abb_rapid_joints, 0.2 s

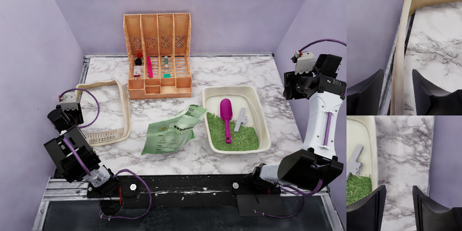R joints -24 74 82 -55 -10 -27, 306 -422 259, 67 -10 -74, 5 -98 19, 41. L joints 37 84 26 37 20 18, 329 508 84, 90 28 -34, 22 -96 -19, 41. Camera -176 61 928, 50 -2 -87, -2 -100 1
T_ROB_R: MoveAbsJ [-23.6,74.3,82.3,-55.2,-10.1,-27.2], vmax, fine, tool0;
T_ROB_R: g_MoveTo 41.0;
T_ROB_L: MoveAbsJ [37.3,84.4,26.4,37.2,19.9,18.5], vmax, fine, tool0;
T_ROB_L: g_MoveTo 40.9;

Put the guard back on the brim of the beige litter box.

T_ROB_R: g_MoveTo 41.8;
T_ROB_L: MoveAbsJ [37.3,93.5,26.7,45.3,19.6,18.5], vmax, fine, tool0;
T_ROB_L: g_MoveTo 41.7;
